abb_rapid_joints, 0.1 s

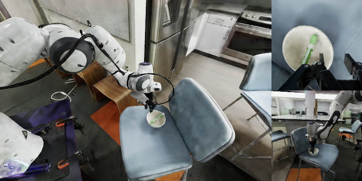R joints 7 64 0 -85 -23 146 10, 665 56 100, 0 -21 -98, -27 94 -21, 45. Camera 349 -415 849, 30 64 -71, 90 -44 -2
MoveAbsJ [7.0,63.9,0.0,-85.1,-23.0,146.2,9.6], vmax, fine, tool0;
g_MoveTo 45.0;

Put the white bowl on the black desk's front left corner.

MoveAbsJ [7.4,70.2,-1.1,-79.7,-23.3,147.9,10.4], vmax, fine, tool0;
g_MoveTo 45.2;
